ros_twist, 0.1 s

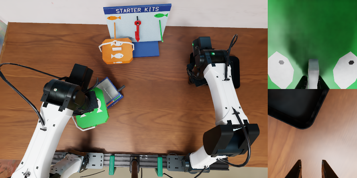R 385 -265 159, 6 -19 -98, -94 -34 1, 18. L 234 193 223, 0 1 -100, 30 -95 -1, 9. Camera 145 6 874, 25 1 -97, 3 -100 0

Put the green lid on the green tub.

right_twist: {linear: {x: 0.000, y: 0.000, z: 0.000}, angular: {x: 0.00, y: 0.00, z: 0.00}}
right_gripper: {position: 0.017}
left_twist: {linear: {x: -0.017, y: -0.066, z: 0.002}, angular: {x: 0.02, y: 0.00, z: -0.45}}
left_gripper: {position: 0.000}
